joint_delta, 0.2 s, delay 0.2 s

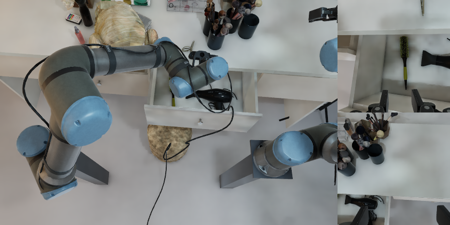R joints -73 -54 -111 -77 83 15, 376 -509 431, 49 1 -87, 1 -100 0, 87. L joints -147 -120 -93 -60 113 -60, 321 -90 82, 33 25 -91, 7 -97 -24, 34. Camera -224 -8 1129, 35 -1 -94, 2 -100 2

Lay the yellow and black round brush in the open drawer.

done
